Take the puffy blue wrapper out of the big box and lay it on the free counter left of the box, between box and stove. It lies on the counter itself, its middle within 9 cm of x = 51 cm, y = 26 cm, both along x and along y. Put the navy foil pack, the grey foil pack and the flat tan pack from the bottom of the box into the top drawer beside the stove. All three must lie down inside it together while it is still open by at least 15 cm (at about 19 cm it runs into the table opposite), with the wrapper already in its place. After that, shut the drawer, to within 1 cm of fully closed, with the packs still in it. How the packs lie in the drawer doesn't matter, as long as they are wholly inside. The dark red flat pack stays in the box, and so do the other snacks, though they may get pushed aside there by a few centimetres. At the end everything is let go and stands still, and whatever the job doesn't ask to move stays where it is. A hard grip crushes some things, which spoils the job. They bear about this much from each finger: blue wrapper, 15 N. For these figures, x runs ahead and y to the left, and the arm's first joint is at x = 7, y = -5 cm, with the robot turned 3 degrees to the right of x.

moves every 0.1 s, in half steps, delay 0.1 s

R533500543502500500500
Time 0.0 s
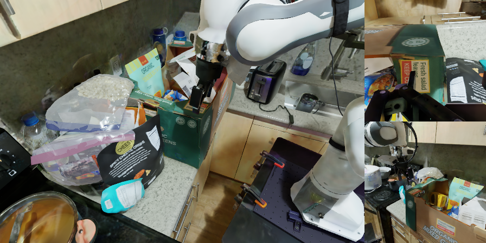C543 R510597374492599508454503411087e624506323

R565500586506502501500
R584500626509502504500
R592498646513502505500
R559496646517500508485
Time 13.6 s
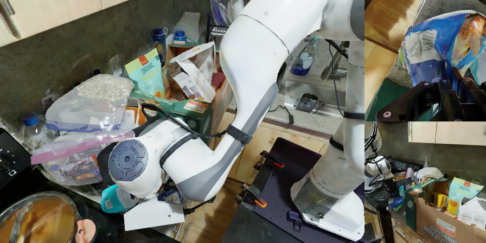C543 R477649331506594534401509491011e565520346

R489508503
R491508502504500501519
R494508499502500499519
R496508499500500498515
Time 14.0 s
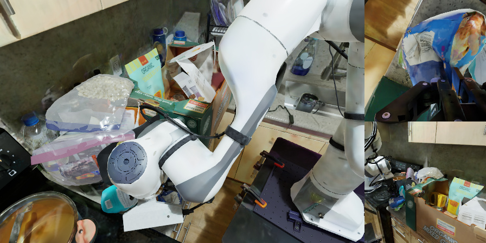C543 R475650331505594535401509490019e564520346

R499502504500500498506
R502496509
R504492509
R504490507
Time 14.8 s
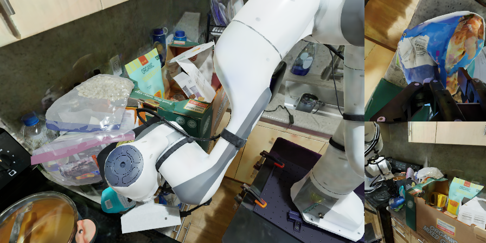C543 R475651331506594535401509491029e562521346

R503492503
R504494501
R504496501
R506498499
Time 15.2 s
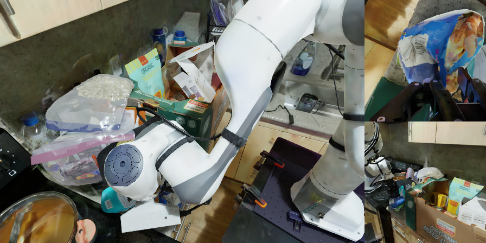C543 R474651331505593535401509491029e563521346

R506500499
R507502498
R506502499
R504502499
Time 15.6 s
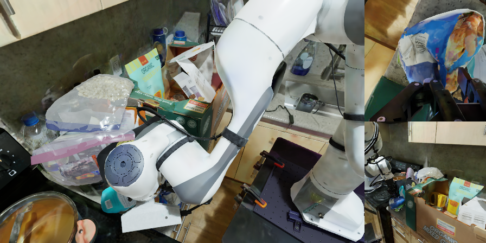C543 R475650331505593536401509490029e563521346

hold
hold
hold
R497468487
R496436474
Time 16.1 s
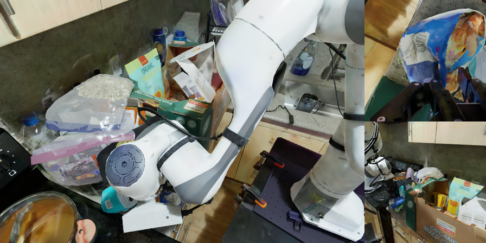C543 R475650331505593536401510490029e564520346

R524428471499492498493
R553430476499482494493
R605460491499466487482
R647490507498454481487
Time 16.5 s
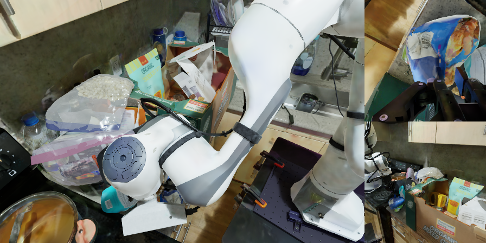C543 R478642327505594534402511484020e570516343

R655526524502446484481
R646548536505442487490
R614580549512438495492
R584602554516434500500
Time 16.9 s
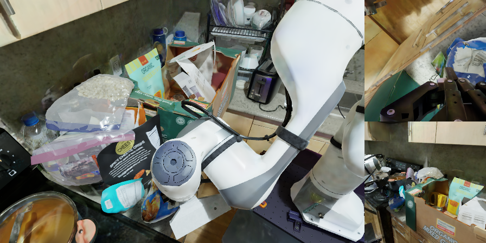C543 R499646329506593537411522459000e582509336

R548602547513442505500
R527600533509454504500
R512594519503462505500
R503592511501466504500
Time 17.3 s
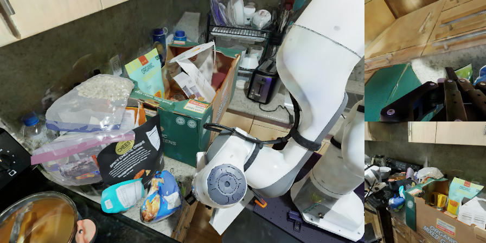C543 R509657338494588547426528439000e583509337

R501592506501470504500
R501592502501472504500
R501594502501472504500
R503594505503472505500
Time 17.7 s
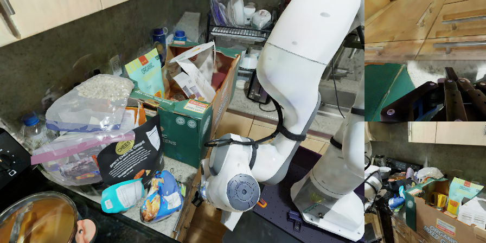C543 R511669343483585549440530426000e574514344

R489600510504480507500
R477606511505486512500
R457610508505494514500
R446614503504498516500
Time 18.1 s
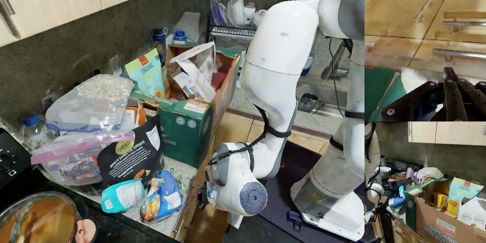C543 R512678347475583550448532421000e566519349

R453592497501502513500
R467570492498502508500
R480548489497502505500
R483530492
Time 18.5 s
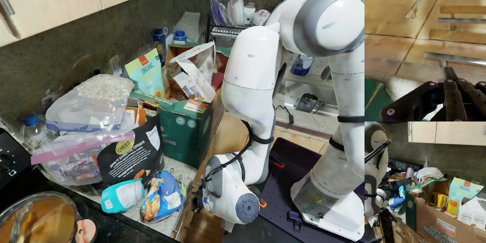C543 R507688348470580552448532421000e556529354

R487522493
R489520493
R491520494
R495516495
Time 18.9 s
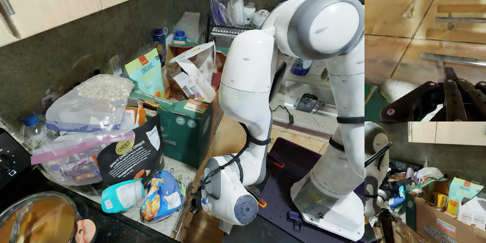C543 R506690348468580551447530421000e554531354

R499512498
R500506500
hold
R500496502
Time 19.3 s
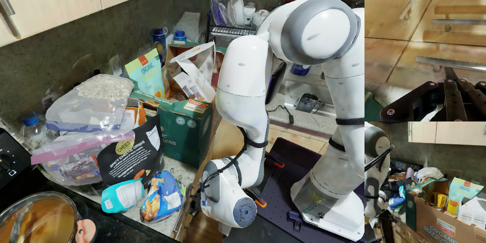C543 R505693347468580551447529421000e552533354

R500494502
R500494500
R502494500
R502494500
R502494500
R502494500
R502494500
R491508510
R481522520501500502500
R469526525504500509500
R463532526506502516500
R465534516507502522500
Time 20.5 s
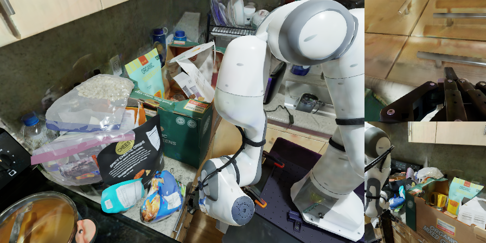C543 R502693350466578552446529421000e551534355

R471534509508502525500
R472530505509502523500
R470526505509502523500
R474526504506502516500
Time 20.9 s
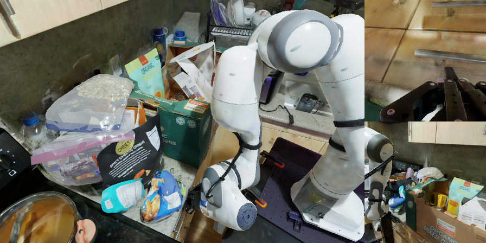C543 R500695352458572555443526422000e548538355

R476528504505500512500
R481528503503500505500
R484530504500500502500
R489530503499502498500e487532519
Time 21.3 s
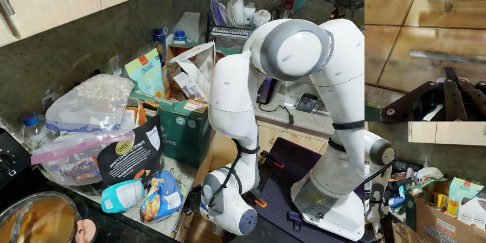C543 R498697352454568557442525423000e545542354

R493530502e488530522
R500530498
R510528494
R517524490497500495500
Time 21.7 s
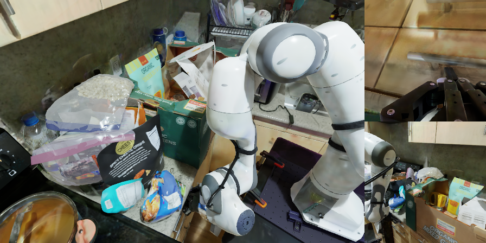C543 R497699352454568557441525423000e545543355

R524522487496500493500
R527520484491498485500
R533520481486498480500
R540520479482496471500
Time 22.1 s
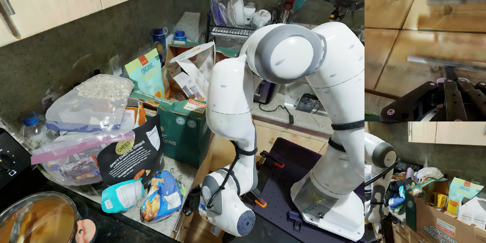C543 R498700352455569557442525423000e545544355

R547520477478496464500
R554518474475496459500
R558516473474496456500
R565516469472498456500
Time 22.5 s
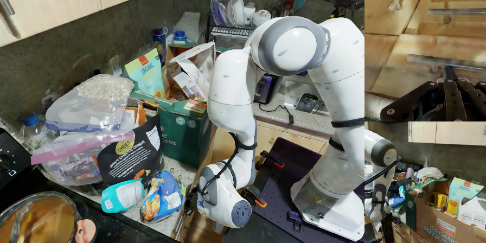C543 R500700351462577551446527420000e547541359

R572514466472498456500
R584512461473498458500
R593512457474498463500
R607512450473496467500
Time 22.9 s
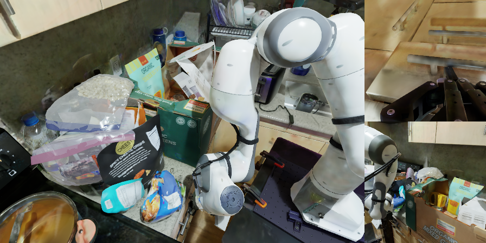C543 R505700349475587542452527417000e551538361

R621510445472496470500
R630510441472496472500
R634510440471498474500
R634510440469498474500
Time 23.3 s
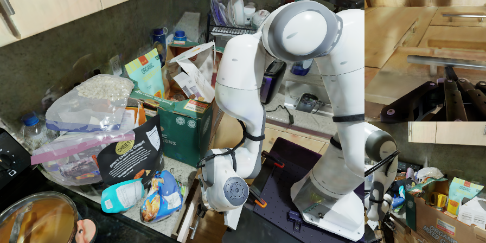C543 R516700344483593534456523413000e554536363

R627510443469496476500
R607510452472496479500
R593510457474496481500
R581508462475496484500
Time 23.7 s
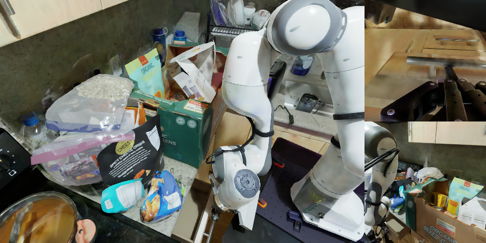C543 R529700339490597523458517411000e556534366

R574508467477498486500
R567508469479498486500
R561508472480498489500
R554508474482498489500
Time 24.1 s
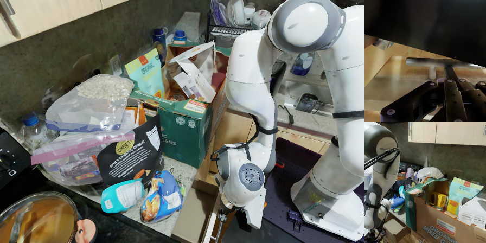C543 R535700336493598517459512410000e558534368

R540508481486498490500
R528508486488498491500
R517508490490498491500
R512508493491498494500
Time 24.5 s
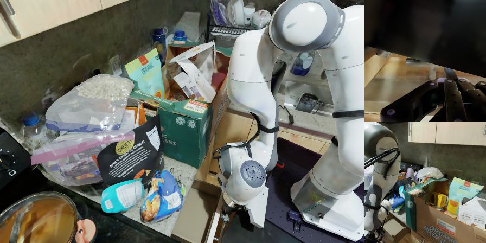C543 R537700335495599513460510409000e559534369

R512508493491500494500
R512508493491500494500
R512508493491500494500
R512508493491500494500
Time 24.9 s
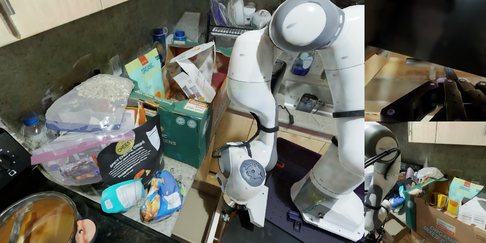C543 R537700335495599512460509409000e559534369

R512508493493500494500
R512508493493500494500
R512508493493500494500
R512508493495500495500
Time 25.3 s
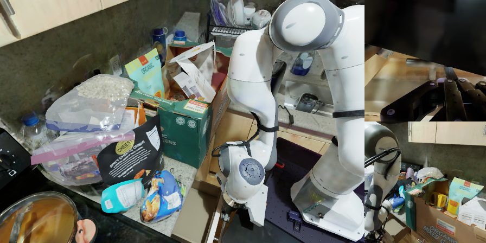C543 R537700335495599511460508409000e559534370

R510508492
R510508492
R510508492
R510508492
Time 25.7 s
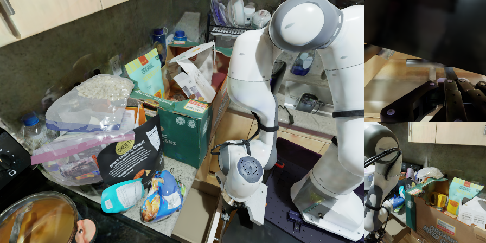C543 R538700335496599509461507408000e559534370

R510508492
R510508492
R505492497
R500476500502500500500
R500446502506500508500
R499418504511500515500
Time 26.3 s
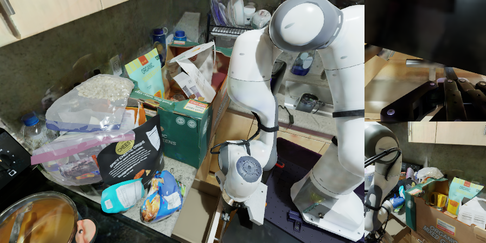C543 R538700335498600509460507408000e560533370

R487378518514500518500
R474344531516502520500
R467348541514502518500
R468364548513498514500
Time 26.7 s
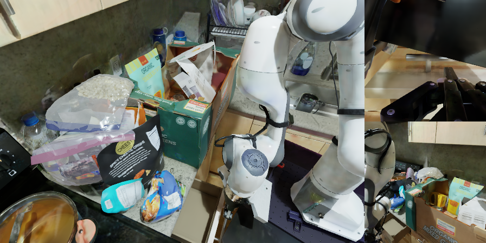C543 R537689333495600508459505409000e567525364

R476386548512498509500
R481404543511496505500
R485414537510496502500
R487418534510496502500
